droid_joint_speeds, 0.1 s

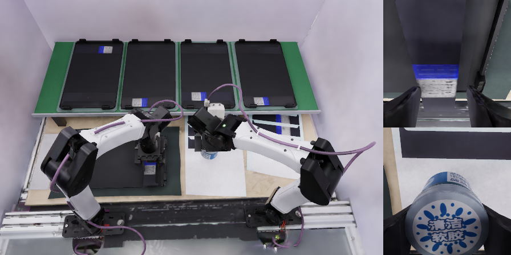R joints 49 84 63 -48 22 47, 230 -97 108, 49 -1 -87, -2 -100 -1, 67. L joints -41 98 64 -57 0 -40, 186 116 49, -2 0 -100, -2 -100 0, 52. Camera -180 19 963, 49 -6 -87, -6 -100 3

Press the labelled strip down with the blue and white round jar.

[0.00, 0.00, 0.00, 0.00, 0.00, 0.00, 0.32, 0.00, 0.09, -0.08, 0.19, 0.00, 0.00, 0.49]
